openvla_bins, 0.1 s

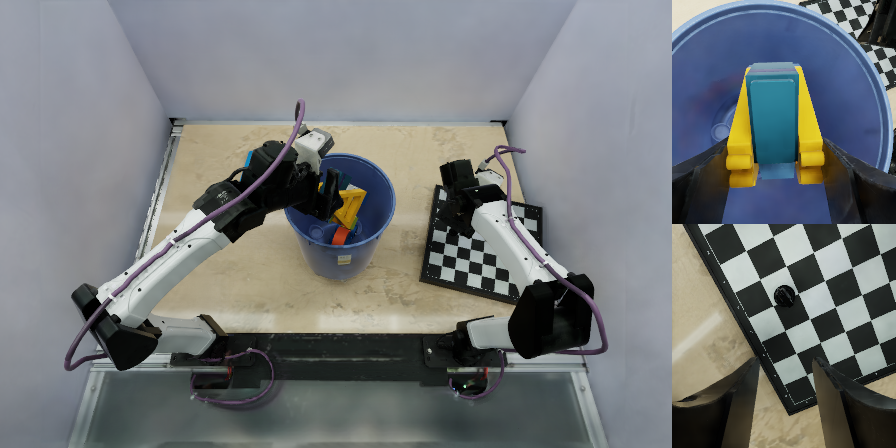R 305 -1 939, 35 3 93, 77 55 -31, 44. L -20 -61 773, 62 -27 74, 76 44 -48, 65. Camera 958, 1 -48 -88

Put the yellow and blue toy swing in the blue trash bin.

128 127 132 130 127 127 130 128 128 127 129 129 128 88
